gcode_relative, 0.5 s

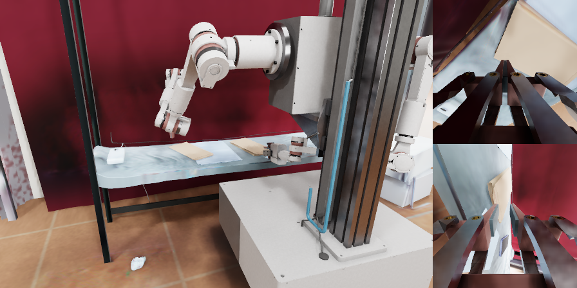R 336 2 49, 96 -10 -26, 26 -4 97, 19. L 581 434 87, 0 0 -100, -61 -80 0, 0. Camera -807 569 530, 91 -25 -34, -26 -97 0

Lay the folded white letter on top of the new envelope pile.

T1 G91 G1 X-89.0 Y-73.8 Z-6.6 A-0.9 B-7.0 C0.7 S38.2
